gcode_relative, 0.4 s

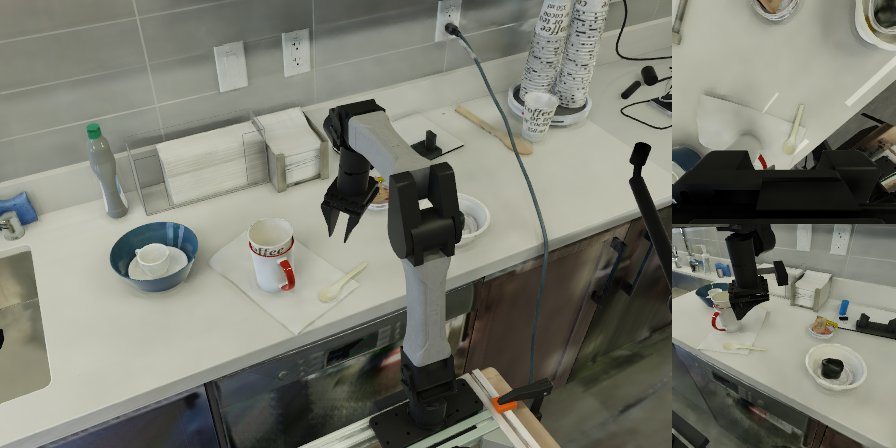R 324 14 132, 11 3 -99, -77 -63 -10, 29. Camera -475 401 921, 68 -33 -65, -44 -90 -1

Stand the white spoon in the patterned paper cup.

G91 G1 X3.0 Y-20.7 Z-20.0 A0.6 B3.6 C-5.8 S29.5
